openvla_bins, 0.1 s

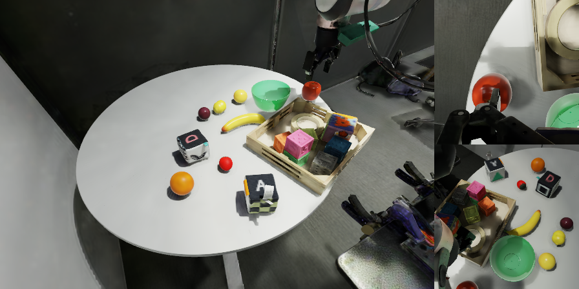R 355 -241 753, 9 70 71, -84 44 -33, 88. Camera 547, -9 -69 -72

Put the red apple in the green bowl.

132 123 137 128 128 128 255
